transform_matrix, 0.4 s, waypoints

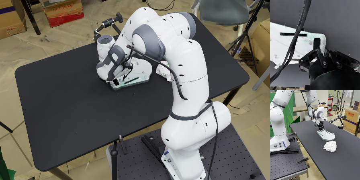R 528 191 17, 0 0 -100, -17 99 0, 22. Camera -218 303 1100, 50 -18 -85, -33 -94 0
matrix: -0.985 -0.172 0.000 0.528 -0.172 0.985 0.002 0.191 0.000 0.002 -1.000 0.017; gripper: 0.022

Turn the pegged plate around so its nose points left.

matrix: -0.985 -0.175 0.002 0.528 -0.175 0.985 0.002 0.191 -0.002 0.001 -1.000 0.015; gripper: 0.038
